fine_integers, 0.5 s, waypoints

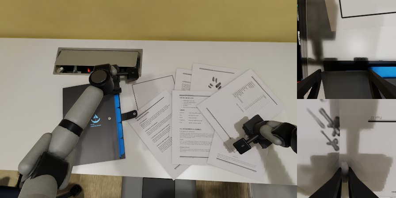R 373 -339 18, 1 1 -100, 80 60 1, 8. L 551 202 27, -1 0 -100, -98 -19 1, 65. Camera 259 10 801, 29 6 -95, 5 -100 -5
37274,-33915,1771,-14042,-28101,-198,828,55077,20238,2693,24187,-19918,-93,6543

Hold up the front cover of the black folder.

37093,-33887,2551,-14013,-28053,-162,0,55201,20169,2816,24208,-19975,42,5471
